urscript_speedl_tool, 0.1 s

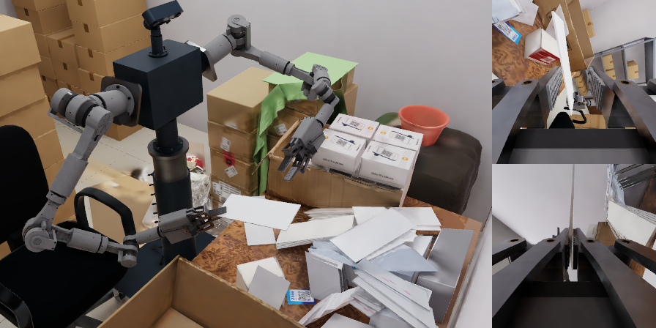R -73 929 1091, 93 -36 3, 35 93 7, 3. L 122 812 1141, -52 35 -78, -48 -88 -7, 33. Camera 1091, 0 56 83, 100 0 0

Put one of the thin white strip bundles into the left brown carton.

speedl(in_tool([-0.020, -0.018, 0.159, 0.33, 0.31, 0.02]), a=5) # right
rq_move(255) # right
speedl(in_tool([0.009, 0.000, 0.073, 0.04, -0.02, 0.01]), a=5) # left
rq_move(142) # left
